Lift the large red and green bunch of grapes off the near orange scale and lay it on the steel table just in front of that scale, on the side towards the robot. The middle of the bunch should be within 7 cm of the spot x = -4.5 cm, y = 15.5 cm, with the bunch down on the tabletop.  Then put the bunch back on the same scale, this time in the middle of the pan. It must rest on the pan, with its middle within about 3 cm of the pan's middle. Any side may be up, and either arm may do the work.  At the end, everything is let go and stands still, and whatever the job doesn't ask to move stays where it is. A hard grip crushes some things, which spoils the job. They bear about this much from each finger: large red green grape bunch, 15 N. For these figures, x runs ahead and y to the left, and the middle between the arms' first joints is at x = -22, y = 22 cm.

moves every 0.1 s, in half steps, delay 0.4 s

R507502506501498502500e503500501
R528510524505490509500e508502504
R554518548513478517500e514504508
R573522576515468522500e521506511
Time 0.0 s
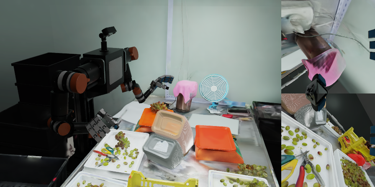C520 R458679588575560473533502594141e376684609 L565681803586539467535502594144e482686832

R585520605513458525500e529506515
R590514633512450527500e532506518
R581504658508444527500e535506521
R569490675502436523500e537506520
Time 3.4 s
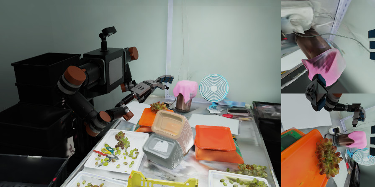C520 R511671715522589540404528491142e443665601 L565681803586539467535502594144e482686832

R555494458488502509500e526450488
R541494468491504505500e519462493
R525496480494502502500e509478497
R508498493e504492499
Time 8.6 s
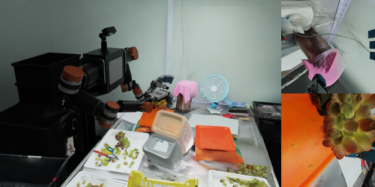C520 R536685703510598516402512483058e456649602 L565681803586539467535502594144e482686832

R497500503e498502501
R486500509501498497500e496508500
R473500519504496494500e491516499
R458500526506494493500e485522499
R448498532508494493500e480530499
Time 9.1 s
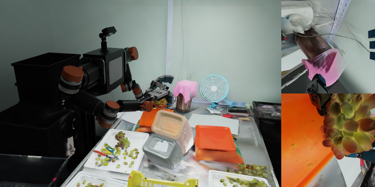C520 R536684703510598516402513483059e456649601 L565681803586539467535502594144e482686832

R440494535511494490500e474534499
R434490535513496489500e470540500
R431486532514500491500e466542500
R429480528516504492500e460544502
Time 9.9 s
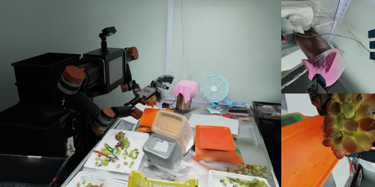C520 R518681713522594527406527480058e448660601 L565681803586539467535502594144e482686832

R451486476513524506500e444540504
R454494468508526510500e443538506
R456502461506526515500e441534507
R458512456504526518500e443530506
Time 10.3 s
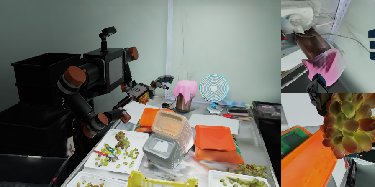C520 R503675715531588536407535495058e436670601 L565681803586539467535502594144e482686832

R460520455501524519500e444526506
R458526456498520522500e447522507
R459530458496518523500e451518505
R460532461493516522500e457514505
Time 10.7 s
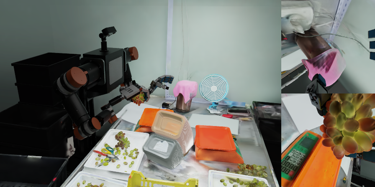C520 R494674706532589534405528516058e424678602 L565681803586539467535502594144e482686832

R465528468494512519500e463510505
R469524475495508515500e469508503
R476518481496506512500e477506502
R486510490498504507500e488502502
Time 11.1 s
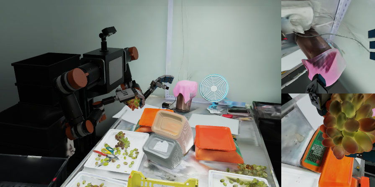C520 R485680696523594526406514530058e414682603 L565681803586539467535502594144e482686832

R495504498e496500501
hold
hold
hold
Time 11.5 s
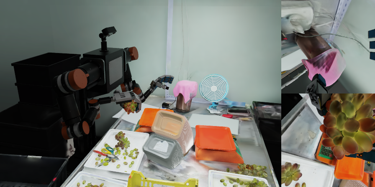C520 R480684691514597521407506536058e408684604 L565681803586539467535502594144e482686832

hold
R499510503499502503500e500500504
R493540509499506509500e501502515
R487574516499510513500e500506528
R480598516495516515500e500506540
R473608514490522514500e500508553
R468602512491524510500e499506560
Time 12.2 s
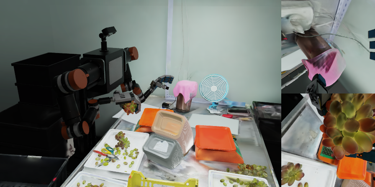C520 R479687692512597520407504537058e408684606 L565681803586539467535502594144e482686832

R468588505491524503500e497504561
R471568498488524496500e494502560
R477544496490522489500e495500555
R483524495493516486500e496498546
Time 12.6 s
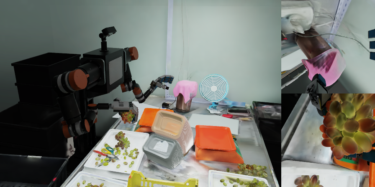C520 R475708694505599515414496550058e408685615 L565681803586539467535502594144e482686832

R488510496495512487500e495498534
R492502496497508492500e497498520
Re500500506
hold
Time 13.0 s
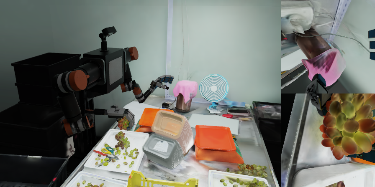C520 R469721693511599507424504565058e407686627 L565681803586539467535502594144e482686832

hold
hold
hold
R502504499
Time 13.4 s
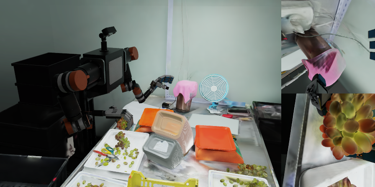C520 R468722693516599504427509568058e406685631 L565681803586539467535502594144e482686832

R502508499
R500508500
R498508501
R500506500
hold
R497500503498498501521
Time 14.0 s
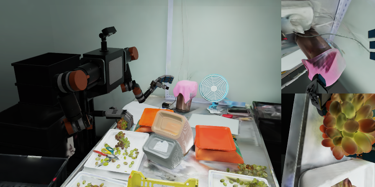C520 R468723692516599505427509568058e406685631 L565681803586539467535502594144e482686832

R493500505498498501521
R491498505500500500526
R489496506500500500518
R489488506500500500528
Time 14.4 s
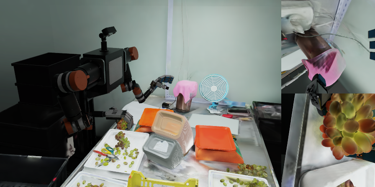C520 R468724693516599504427509568063e406685631 L565681803586539467535502594144e482686832

R491480505500500500522e486502503
R495476504500500500527e489502500
R498476501500502500519
R500476500502500499509
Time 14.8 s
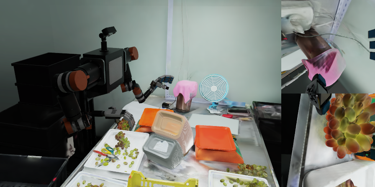C520 R466723694516599504427509567096e405685632 L565681803586539467535502594144e482686832

R500488500
hold
hold
hold
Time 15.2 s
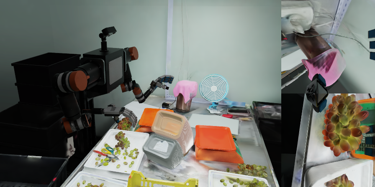C520 R465717694516599504427509568128e404685632 L565681803586539467535502594144e482686832

R501512497498498501493
R503524497498494501493
R501520497498494501494
R500520496500498500487
R499522498500500500493
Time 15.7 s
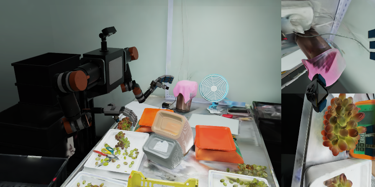C520 R465717694516599504427509567128e404686631 L565681803586539467535502594144e482686832

R499516498498500501496
R502510499500500500487
R504508499500500500487
R508506497500500500487
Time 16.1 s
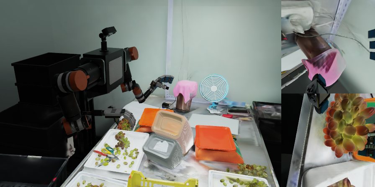C520 R466722694516599505425509565106e404686630 L565681803586539467535502594144e482686832

R509502495500500500487
R511500494500500500487
R511500494500500500487
R505488496500500500494
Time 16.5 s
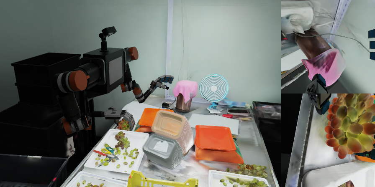C520 R466724694516599504425509565086e404686630 L565681803586539467535502594144e482686832

R502476499500500500493
R501472502
R500472500e492500496
R500482500e490502497
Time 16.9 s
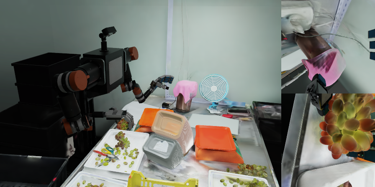C520 R468724693516599505425509565064e405686629 L565681803586539467535502594144e482686832

R500494500
hold
hold
hold
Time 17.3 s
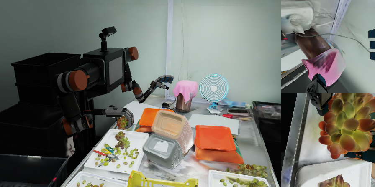C520 R468718692516599504425509565059e405686628 L565681803586539467535502594144e482686832

R503498501501498502500e500500496
R506494504502492506500e502502482
R511484507505486509500e504502464
R520464508510480509500e505500449
R525440506511474507500e503498439
R528418500511472500500e502496435
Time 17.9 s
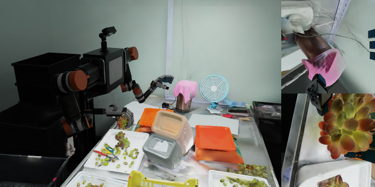C520 R469717693514599505423508564059e405686626 L565681803586539467535502594144e482686832

R525402493512474491500e503494437
R521398488510478488500e501492444
R517412487506482487500e499494458
R509442490503490490500e499496475
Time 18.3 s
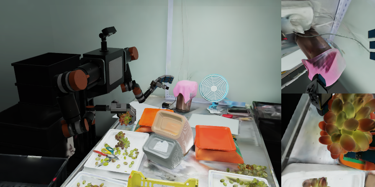C520 R473708695508599513413500550059e406686616 L565681803586539467535502594144e482686832

R502476495e500498489
R500494500
hold
hold
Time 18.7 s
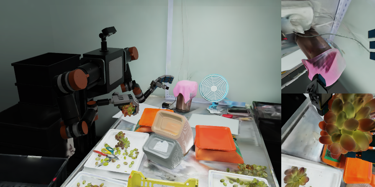C520 R476690693512597520407504537059e406685606 L565681803586539467535502594144e482686832

hold
R513498500e504500500
R551496498495502493500e514498510
R594496495490506489500e528498524
R627496485488510490500e537496536
R646498474489514493500e541494542
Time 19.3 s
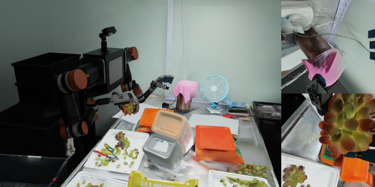C520 R477687693514597520407505536059e407684606 L565681803586539467535502594144e482686832

R649502464492514501500e543492546
R637508460494512507500e540492545
R612514463499510509500e534490541
R581516470503508509500e527492533
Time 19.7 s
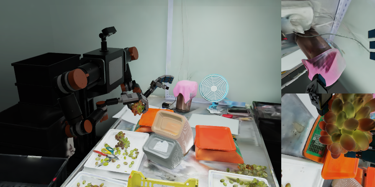C520 R499687691520597512409514540059e412684611 L565681803586539467535502594144e482686832

R547510483502504506500e516494520
R517502494e507498508
hold
hold
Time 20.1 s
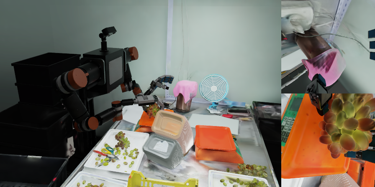C520 R523690684517598507412512546059e419682619 L565681803586539467535502594144e482686832

hold
hold
R500510500501502502500
R500522500
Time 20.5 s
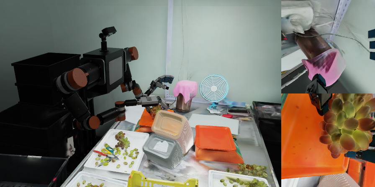C520 R529691681515599508413509548059e421682621 L565681803586539467535502594144e482686832

R499524503
R500522500e511496483
R500516500e514494480
R499508498
R500504500
R500504500
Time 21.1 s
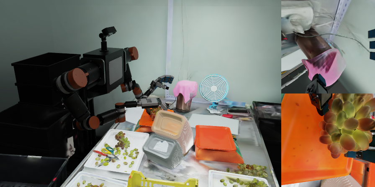C520 R529695682514599509413508549059e421682621 L565681803586539467535502594144e482686832

R496502501500500500522
R492500503500500500522e505498490
R491498503500500500526e506496487
R488496502498500501519
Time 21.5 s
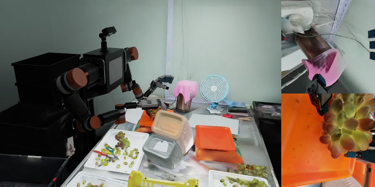C520 R529697682514599508413508549059e423681618 L565681803586539467535502594144e482686832

R488488502500500500529
R491480503502500499522
R496476501500500500527
R498472501500500500518
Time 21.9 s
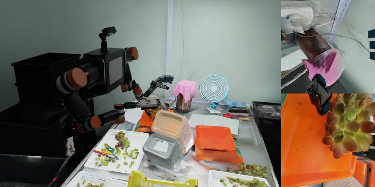C520 R527697682514599508413508549087e423681617 L565681803586539467535502594144e482686832

R500476500500500500509e516492490
R498476501500500500513e519492487
R497472499500498500513
R497472499500498500506
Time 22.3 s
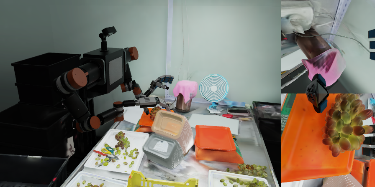C520 R526692682514599508413509549124e423681618 L565681803586539467535502594144e482686832

R497472499
R497472499
R497472499
R497472499e519490493
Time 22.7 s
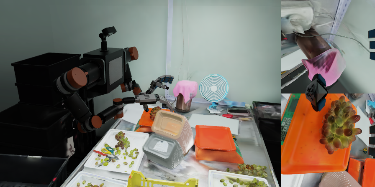C520 R525687682514599508413508548139e425680617 L565681803586539467535502594144e482686832

R498484501e519490489
R497484499
R495476498
R493472498
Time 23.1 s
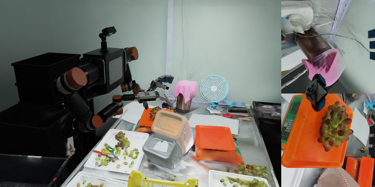C520 R525681682514599508413508548139e426679617 L565681803586539467535502594144e482686832

R493472498
R493472498e520488491
R495472498e524486489
R495472498
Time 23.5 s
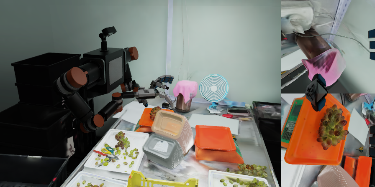C520 R524677682514599507413509548139e429678616 L565681803586539467535502594144e482686832

R496482500
R498492501
hold
hold
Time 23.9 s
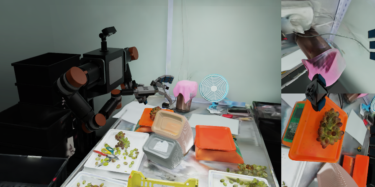C520 R522671681514599508413509548140e432676615 L565681803586539467535502594144e482686832

hold
hold
hold
hold
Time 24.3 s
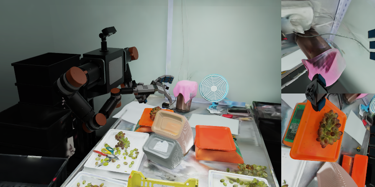C520 R522669681514599508413509548140e433676615 L565681803586539467535502594144e482686832

hold
hold
hold
hold
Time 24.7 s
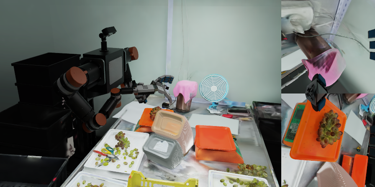C520 R522669681514599508413509548140e433676615 L565681803586539467535502594144e482686832

hold
hold
hold
hold
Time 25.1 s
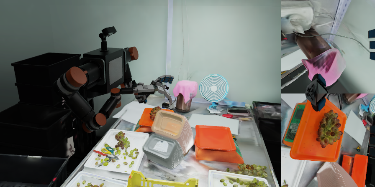C520 R522669681514599508413509548140e433676615 L565681803586539467535502594144e482686832

done
